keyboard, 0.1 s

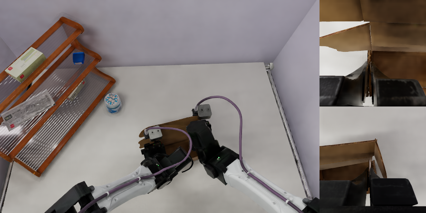R 138 812 310, -6 63 77, 99 -3 11, 3. L -16 874 254, -22 65 73, 96 0 29, 8. Camera 918, 1 89 46, 100 -1 0

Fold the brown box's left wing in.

R> x1 L> x8
